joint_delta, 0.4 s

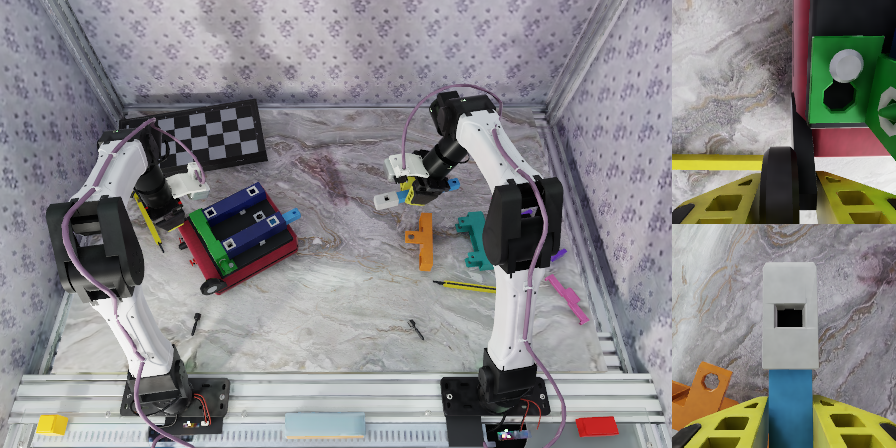R joints 10 123 111 -79 -28 -95, 389 -156 120, -11 46 -88, 97 25 1, 19. L joints 7 109 87 -67 0 65, 354 354 84, 0 1 -100, -83 -55 -1, 22. Camera -170 -2 953, 50 0 -86, 0 -100 0

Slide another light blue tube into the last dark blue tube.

R500500499500500500486 L425518525493504456484
